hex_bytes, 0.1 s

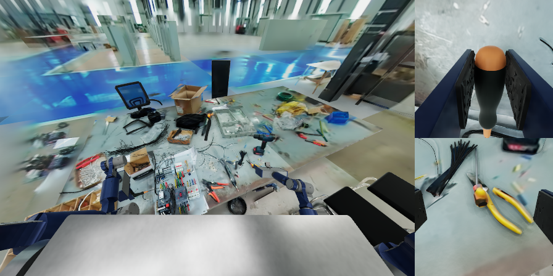R 392 741 458, -1 68 73, 100 4 -2, 86. L -493 806 276, 5 99 -13, -43 14 89, 23. Base. Camera 877, 0 70 71, 100 0 0

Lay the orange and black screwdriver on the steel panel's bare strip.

8008008008008008000007EF80E80B7FE8117C0FFF800800800
